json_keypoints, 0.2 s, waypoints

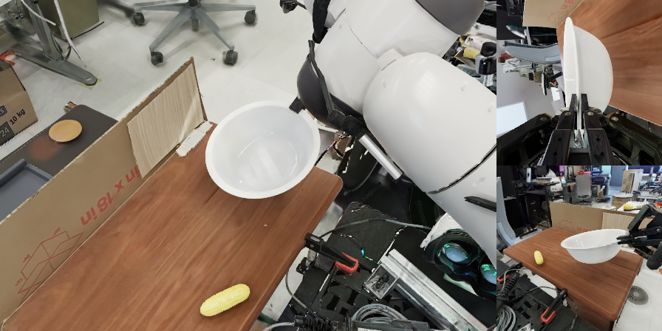R 478 -239 175, 14 87 -48, -12 -46 -88, 7. Camera 151 407 790, 38 -56 -73, -83 -56 0
{"arm": {"points": [460.7, -343.2, 231.6, 479.4, -232.8, 186.5, 476.3, -245.3, 162.8]}}

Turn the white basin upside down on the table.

{"arm": {"points": [464.0, -303.3, 274.0, 490.5, -208.9, 204.2, 486.4, -221.1, 188.9]}}
